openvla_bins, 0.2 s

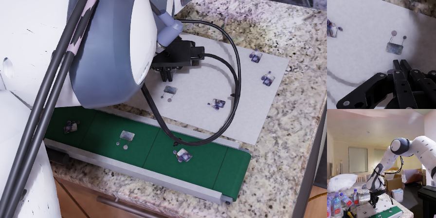R 6 -68 1044, 17 55 82, -98 -1 21, 8. Camera 863, -16 -52 -84

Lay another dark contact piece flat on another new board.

130 132 128 129 129 131 0
